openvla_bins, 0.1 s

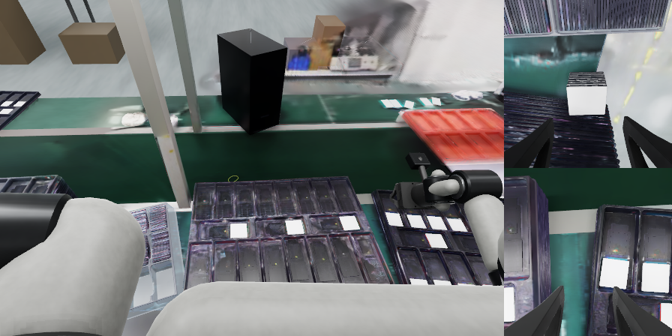R 422 86 709, -3 21 98, 100 2 2, 41. L -488 288 557, -11 70 71, 28 70 -65, 58. Base. Camera 656, 2 -69 -73

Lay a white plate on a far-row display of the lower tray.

128 128 128 128 128 128 119 126 132 129 128 128 128 166 128 128 128
